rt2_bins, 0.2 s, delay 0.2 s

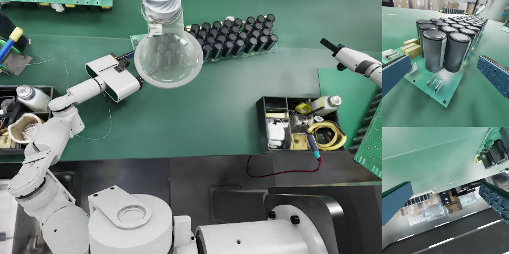R 590 -306 118, 85 20 -49, -3 95 32, 94. L 536 396 42, 61 -73 -30, -73 -67 13, 94. Camera 94 369 809, 25 -16 -96, -5 -99 15

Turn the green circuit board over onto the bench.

0 136 149 127 67 102 180 0 128 128 128 128 128 128 0
